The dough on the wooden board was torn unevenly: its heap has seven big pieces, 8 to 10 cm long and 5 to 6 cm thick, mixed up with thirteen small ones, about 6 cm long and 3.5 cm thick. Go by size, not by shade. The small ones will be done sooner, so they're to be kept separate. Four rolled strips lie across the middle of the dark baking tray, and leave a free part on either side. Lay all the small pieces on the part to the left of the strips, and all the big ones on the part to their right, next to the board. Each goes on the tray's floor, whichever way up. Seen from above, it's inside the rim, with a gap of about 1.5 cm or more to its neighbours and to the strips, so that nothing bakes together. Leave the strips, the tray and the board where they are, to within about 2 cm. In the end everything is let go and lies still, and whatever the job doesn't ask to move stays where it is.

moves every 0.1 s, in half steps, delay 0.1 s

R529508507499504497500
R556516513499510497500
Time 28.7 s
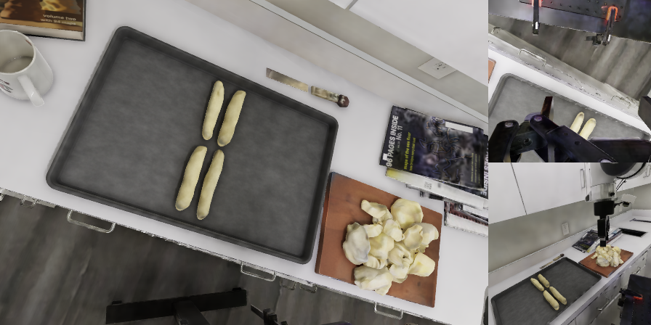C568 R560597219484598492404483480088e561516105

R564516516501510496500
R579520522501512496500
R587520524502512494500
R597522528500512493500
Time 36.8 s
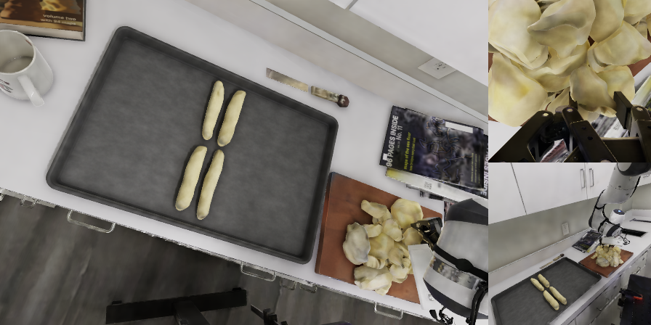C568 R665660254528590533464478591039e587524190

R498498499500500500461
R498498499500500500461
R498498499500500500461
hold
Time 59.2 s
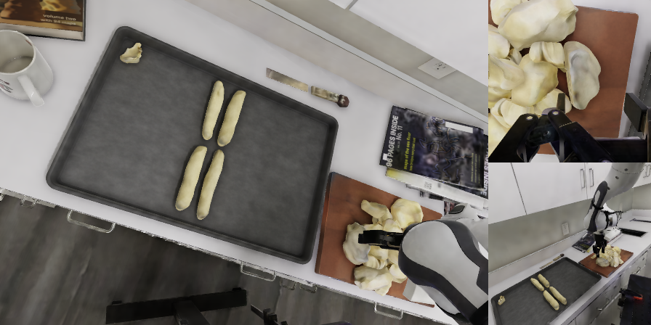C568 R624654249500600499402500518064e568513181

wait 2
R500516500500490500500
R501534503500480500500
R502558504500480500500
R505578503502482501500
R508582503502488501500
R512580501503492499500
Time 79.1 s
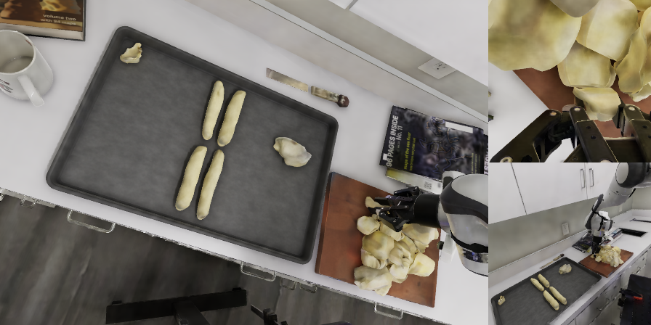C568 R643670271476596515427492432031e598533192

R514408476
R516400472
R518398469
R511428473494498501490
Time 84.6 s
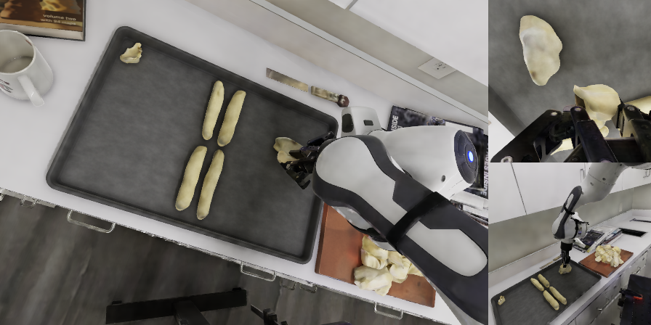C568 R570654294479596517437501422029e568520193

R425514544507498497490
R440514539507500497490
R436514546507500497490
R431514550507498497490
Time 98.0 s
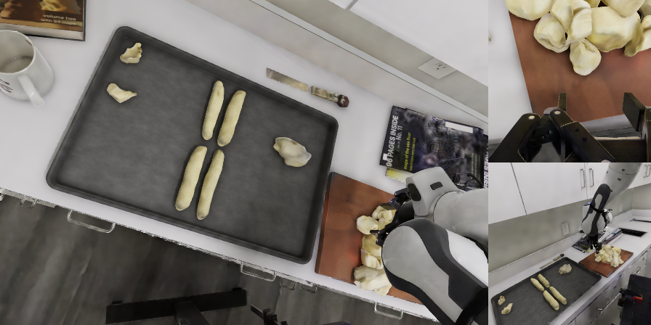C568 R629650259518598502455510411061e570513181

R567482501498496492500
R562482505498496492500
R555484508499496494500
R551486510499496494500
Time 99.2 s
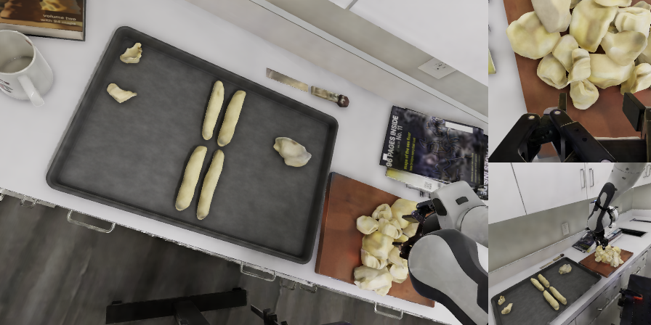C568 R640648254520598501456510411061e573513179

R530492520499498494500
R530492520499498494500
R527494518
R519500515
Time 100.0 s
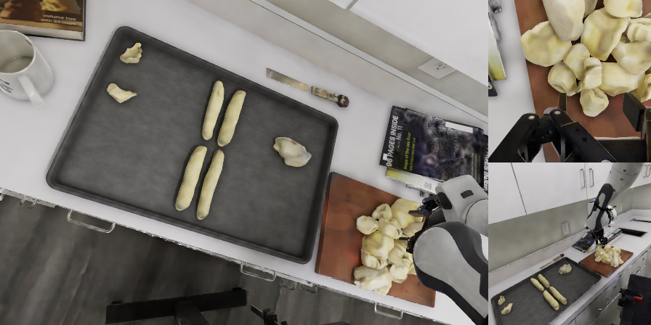C568 R644648257523597501457511410061e573514182

R497496498
R499496497
R498496496
R497496498
R497496498
R497496498
R497496498
R497496498
R497498498
R497498498
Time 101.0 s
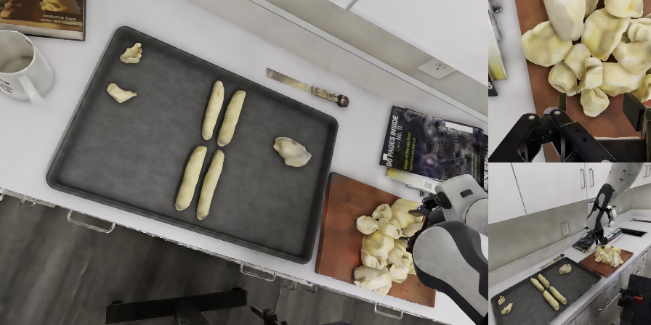C568 R644647257523597501457511410061e573514182

R497500498
R497500498
R497502498
R497502498
R496508495498508496488
R496516495497516491488
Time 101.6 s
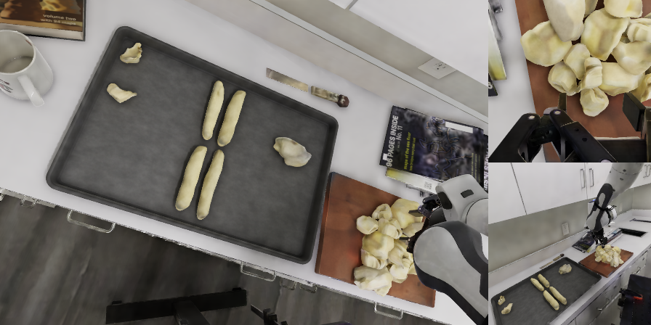C568 R644647257524597500457511410054e573514182

R499530494496526485491
R503542495495530482500
R512562496496526485500
R524578499498520489500
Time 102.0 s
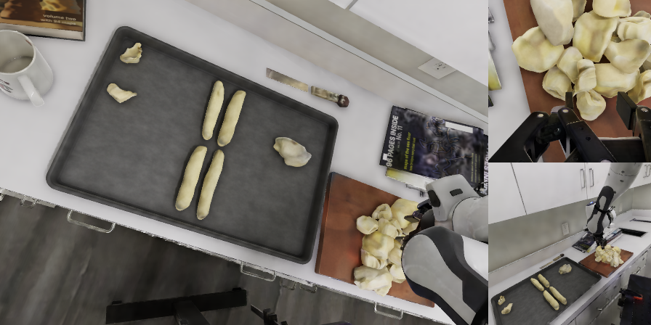C568 R643651255529596495449511415049e572515184

R531580504500512493500
R538578511503508492500
R538566515504506493500
R536558519504506493500
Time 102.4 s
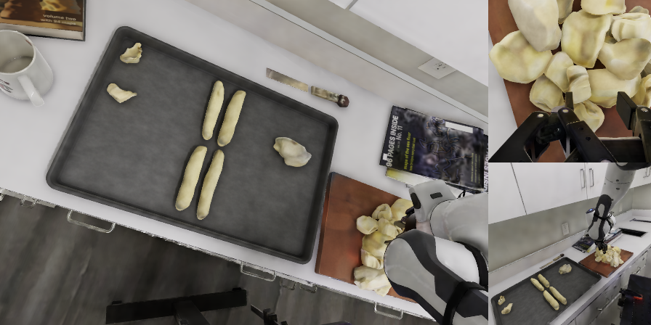C568 R644660252530595492446510416049e573519190

R533546519505504496500
R530538520505504496500
R527532520505504496500
R527530520505504496500
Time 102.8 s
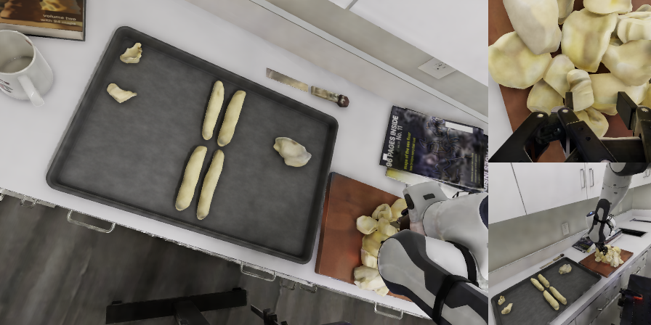C568 R645663252530595492446510416049e574521193

R527530520505504496500
R527528520505504496500
R527528520505504496500
R527528520505504496500
R527528520505504496460
R527528520505504496460
R526530519505504496460
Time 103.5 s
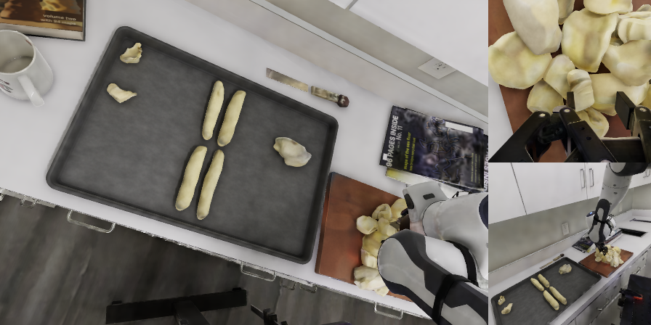C568 R646663253530595492447510416036e574521193

R524532514505504496464
R521534512504506498474
R516530506501506498485
R510526507501504498495
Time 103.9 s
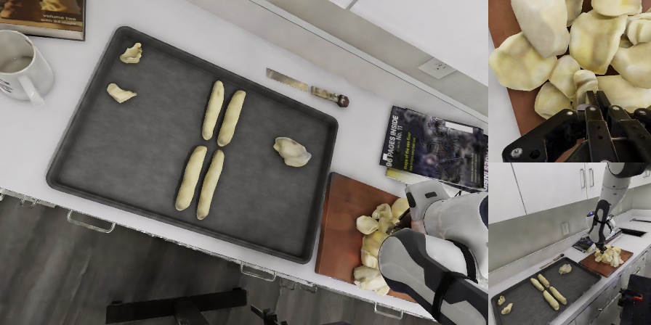C568 R647664254531595493446512417000e575522194

R509524508
R506522509
R506522509
R506522509
R506522509
R506522509
R506522509
R503512509
R501502510
R492480512
R487458513
R476428515
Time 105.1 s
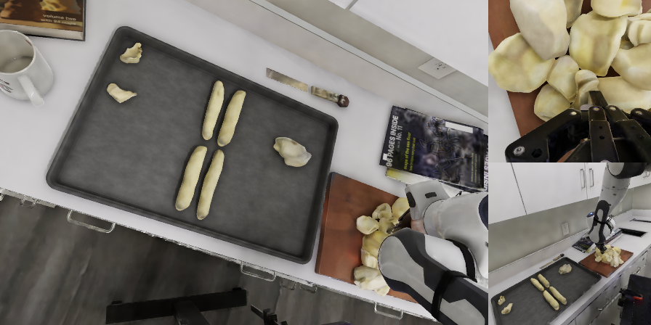C568 R648663254531595493445512417000e574521193

R465400513
R456380509
R449370504
R457402496
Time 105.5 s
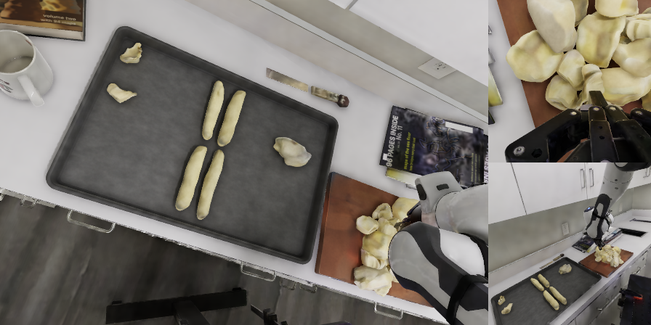C568 R645651258532594494446513417000e572517188

R466438489
R475470483
R479490481
R482494483
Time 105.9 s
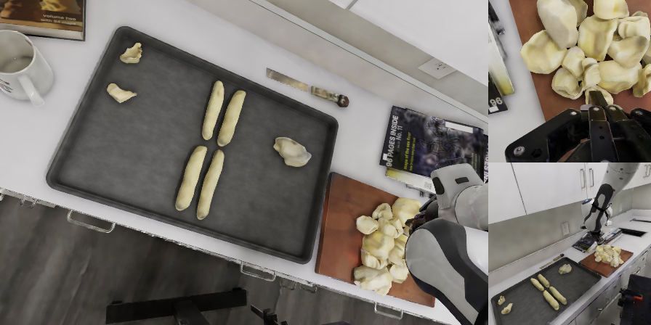C568 R643644258532595494445513417000e570514182

R483492486
R485490490
R487488494
R493490496
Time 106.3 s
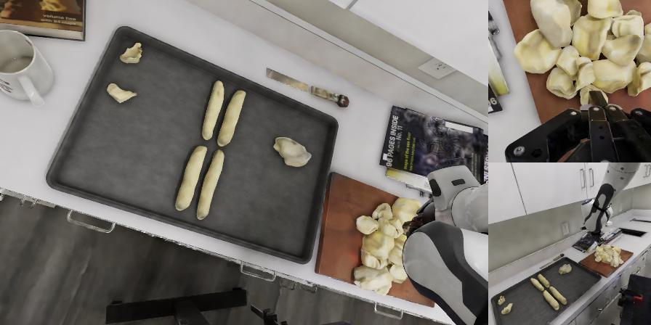C568 R641644257532595493445512417000e569513181

R498494496
hold
hold
R502504501
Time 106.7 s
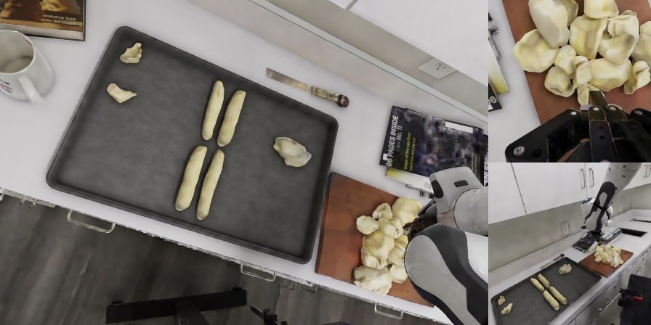C568 R640643256532595493445513418000e569512180

R502502504
R502502504
R502502504
R503502502
R503502502
R503502502
R503502502
R502502504
R502502504
R502502504
R502502504
R502502504
R502502504
R502500504
R502500504
R502500504
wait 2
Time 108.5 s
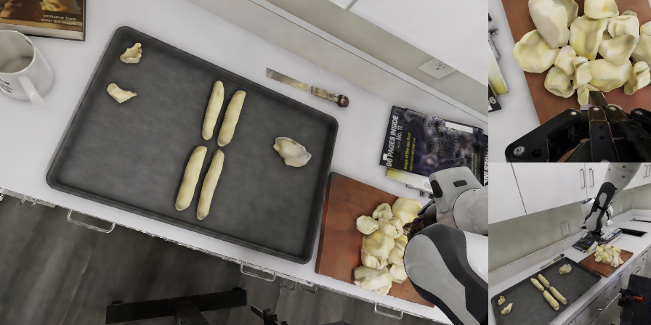C568 R641643256532595493445512418000e569513180

hold
hold
R500500500500500500540
R500500500500500500540
R500500500500500500540
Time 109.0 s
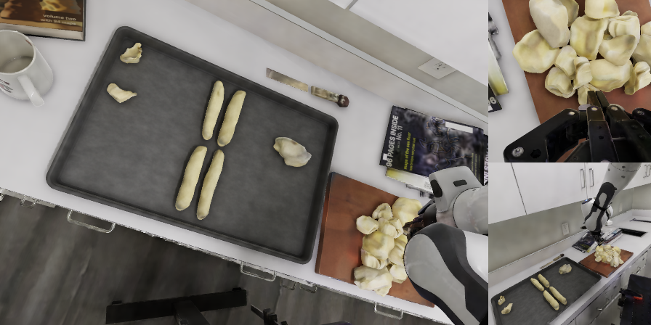C568 R641643256532595493445512418013e569513181

R500500500500500500540
R500500500500500500540
R500500500500500500531
R500500500500500500521
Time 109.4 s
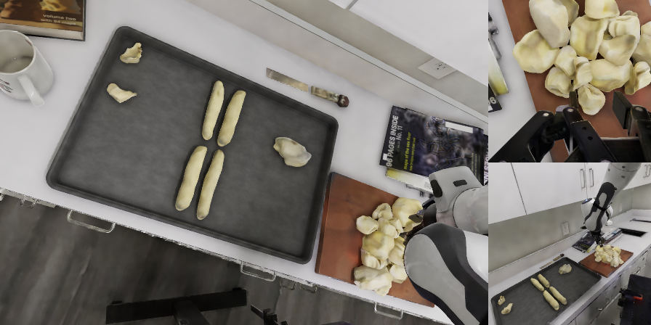C568 R641643256532595493445512418051e569513181

R500500500500500500512
hold
hold
hold
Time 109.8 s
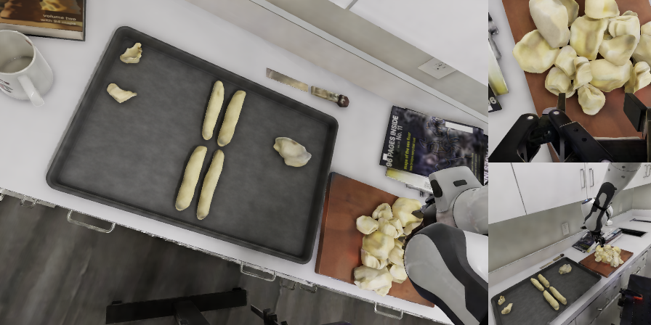C568 R641643256532595493445512418063e569513181

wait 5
R493506503501494513500
R487514506502488523500
R480530508504482537500
R478542507506478542500
R481564507506478542500
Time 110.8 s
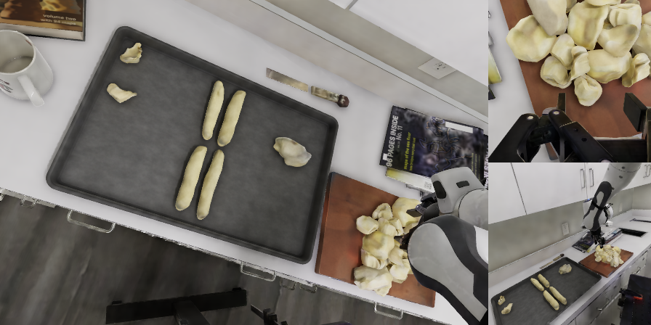C568 R638647257517599497449506414063e572514183

R483580508505478539500
R486566507503484528500
R489574509501488520500
R492578512503490514500
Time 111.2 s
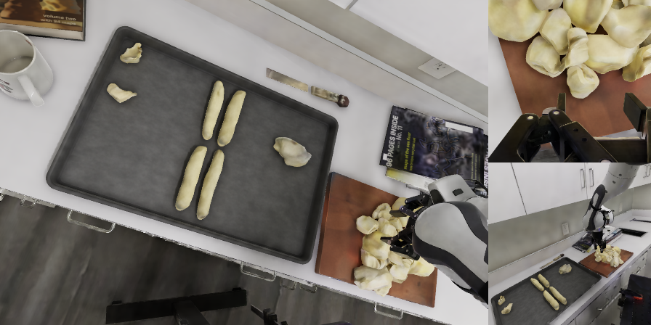C568 R636657257505600498454500411063e576518187

R495580511503494509500
R499582509503496507500
R502570508504496505500
R502560508505496503500
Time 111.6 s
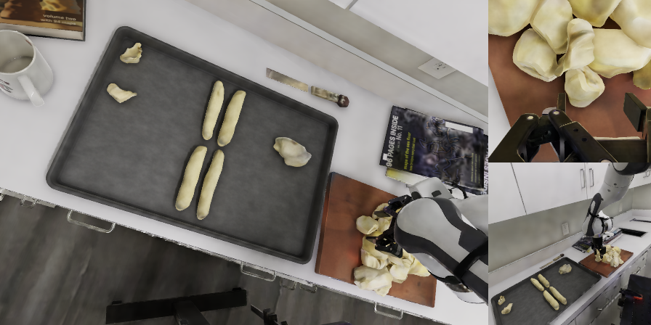C568 R635668257502600498455499411063e579523193

R502542508505496503500
R502530508505496503500
R502514508505498503500
R502506508505498503500
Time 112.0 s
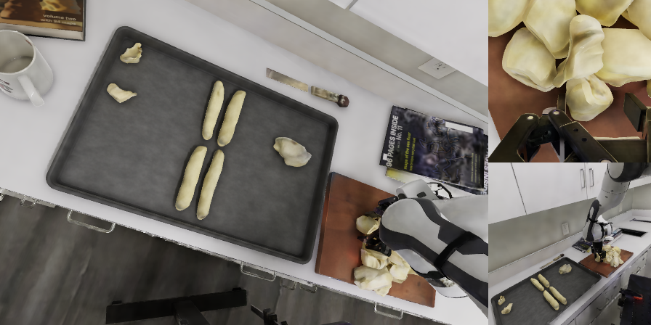C568 R635674257502600498456499410063e581526196

R500500507505498503500
R500498507505498503500
R499498504505498503500
R499500504504498505500
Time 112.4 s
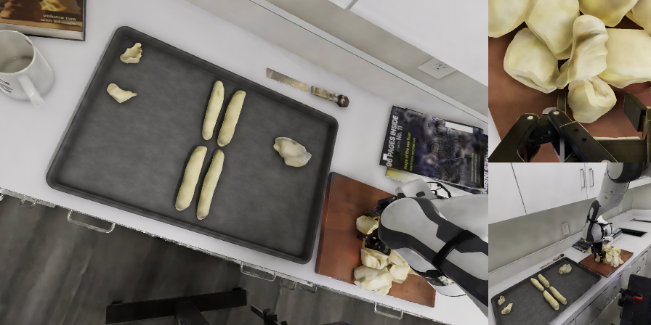C568 R635675258502600498456499410063e582527196

R499500502504498505460
R499500502503498502460
R500498500502498501460
R497500501500500500460
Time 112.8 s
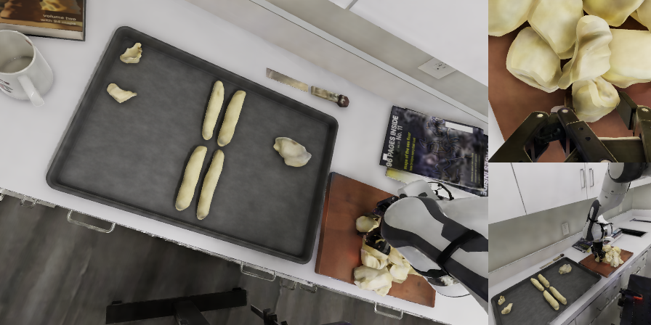C568 R636675258500600500456500410043e583527196

R497500498500500500460
R497500498500500500460
R497500498500500500460
hold
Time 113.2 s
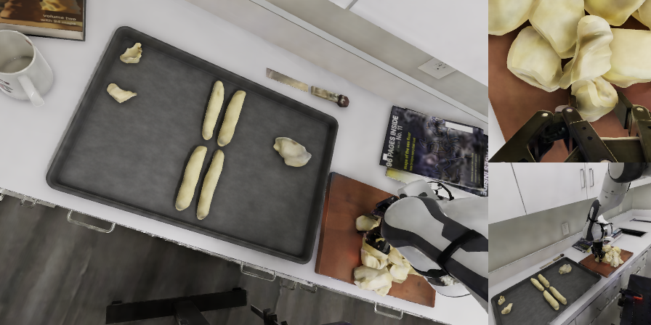C568 R635675259500600500456500410043e583526196

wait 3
R498486499
R498472499
R498444499
R498416496
R496388492
R496368488
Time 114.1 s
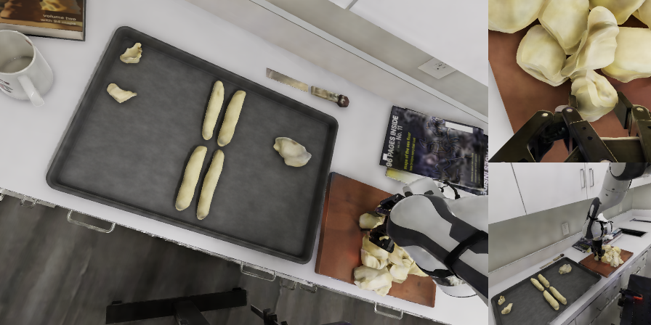C568 R636668261500600502457502410043e581524193

R495396482
R493432478494502498490
R489468476493502500490
R491490477491502499490
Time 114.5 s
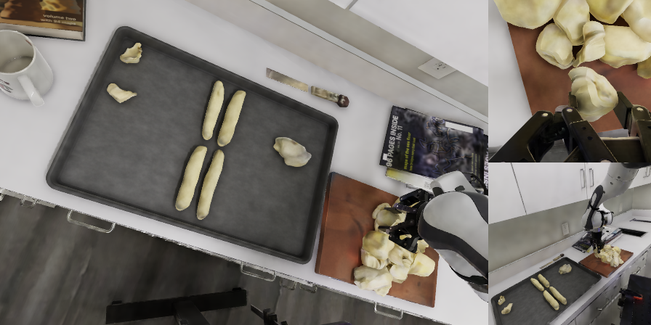C568 R636655261500600503458503409043e578518187

R494496479491504499490
R498494482492504497490
R499492487494504498490
R498490492
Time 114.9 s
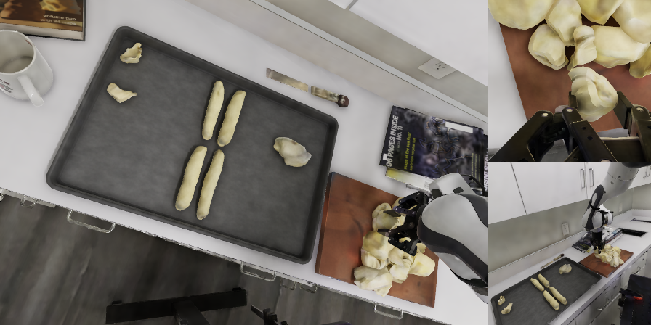C568 R635656259500600500457500410043e577518186

R498490496
R499492497
hold
hold
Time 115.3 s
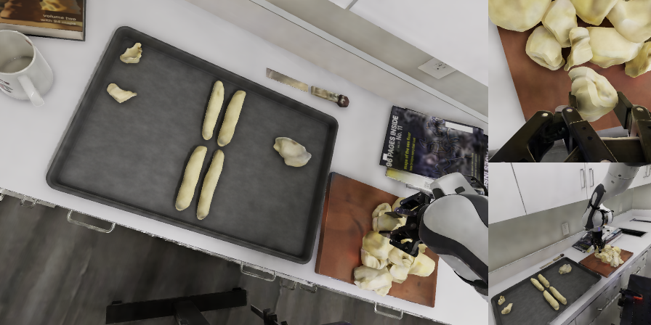C568 R635655258500600499456500410043e577517186

hold
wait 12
R472504510
R443504517
R433504521501500498490
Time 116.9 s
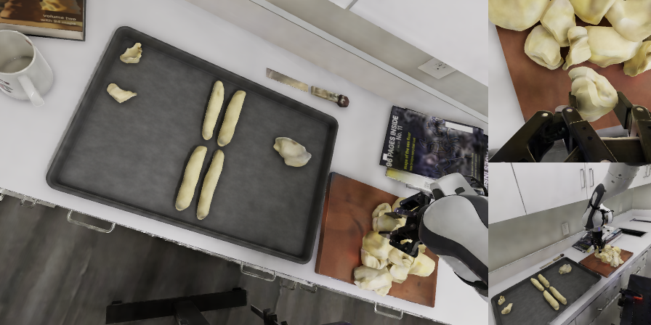C568 R633655259500600499456499410043e576517186

R418504522501500496490
R413500522
R409500521
R431498514
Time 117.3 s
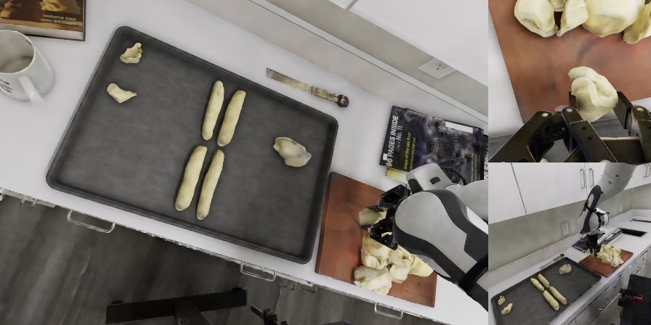C568 R620656263501600498457498410043e572516186

R431496514502500497490
R431498514
R418498518
R434498516
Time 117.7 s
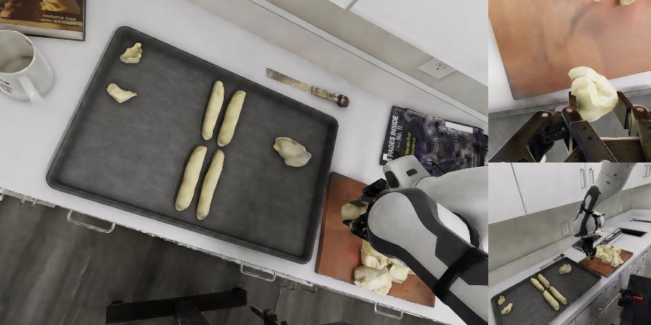C568 R609657265502600497458498409043e569515186

R431498517503500495490
R427498519503502495490
R416500521503502495490
R431500517
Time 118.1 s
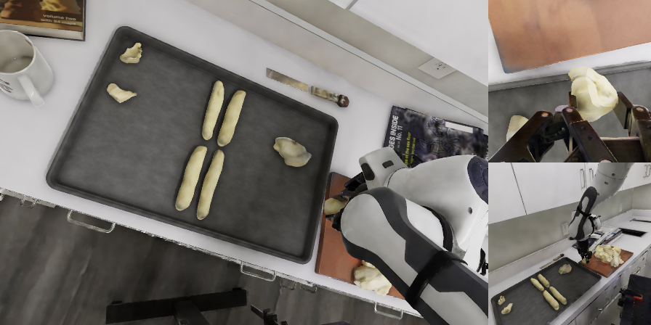C568 R598657268503600497458498409043e565515187

R431500517
R428500517502502497490
R419500521
R434498516
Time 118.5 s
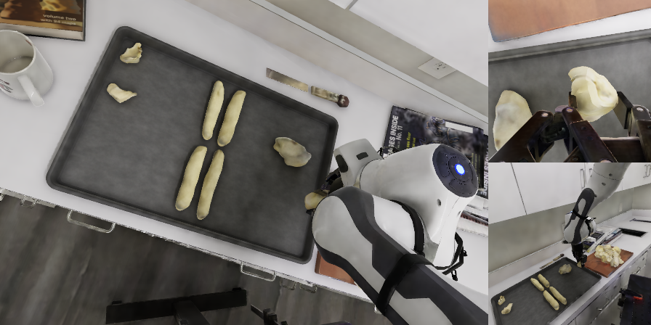C568 R587657271505600496458499409043e562515187

R430500518502500497490
R428502517
R418502522
R435502519
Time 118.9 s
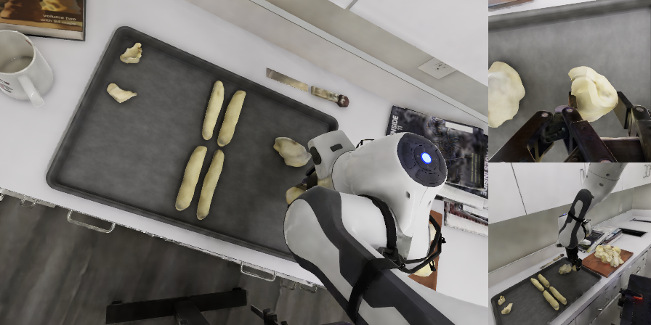C568 R575657273506600497458499409043e559515188

R432504519501500498490
R430506523
R419506528501502496490
R436506527
